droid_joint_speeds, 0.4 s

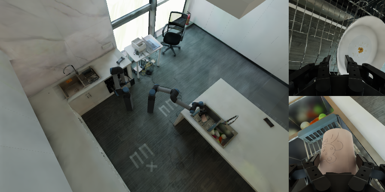R joints -295 -24 28 -131 -110 45, -377 -1179 498, -55 -37 -75, -31 92 -24, 75. L joints -159 -38 140 -210 -109 -47, 377 456 169, 40 -19 -90, 81 -39 44, 30. Camera -1284 -242 2874, 45 5 -89, 11 -99 0

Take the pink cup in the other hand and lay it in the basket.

[0.00, 0.00, 0.00, 0.00, 0.00, 0.00, 0.59, 0.01, -0.16, 0.10, 0.06, 0.00, 0.01, 0.65]
